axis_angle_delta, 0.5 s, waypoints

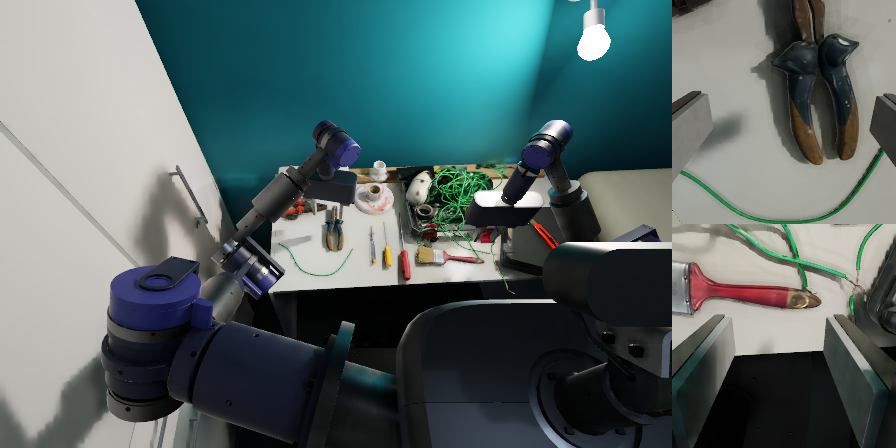R 417 -192 124, 0 0 -100, 0 -100 0, 40. L 527 238 86, 0 -1 -100, -20 -98 0, 73. Camera -99 214 943, 56 0 -83, 0 -100 0

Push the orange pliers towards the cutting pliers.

right position: 0.2 -0.2 0.0; rotation: 0.89 0.25 0.38 0.3; gripper: 3.9
left position: 3.8 7.0 0.3; rotation: 0.02 -0.01 -1.00 31.6; gripper: 7.3
